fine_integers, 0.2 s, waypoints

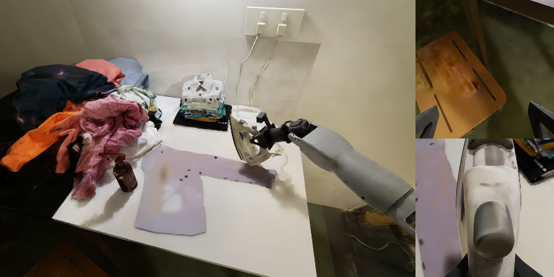R 649 -466 155, 71 32 -63, 42 -91 2, 24. L 403 269 15, 78 4 -63, -5 -99 -13, 89. Base. Head -29 43. Camera 176 26 759, 64 -36 -68, -48 -88 0
64947,-46567,15485,-26191,-5910,-12635,2448,40310,26859,1462,-27463,1534,-13082,8933,0,0,0,-5043,7486

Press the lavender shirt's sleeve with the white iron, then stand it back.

63934,-48432,15470,-25960,-4408,-14371,0,40314,26856,1461,-27475,1534,-13055,8933,0,0,-4,-5031,7485
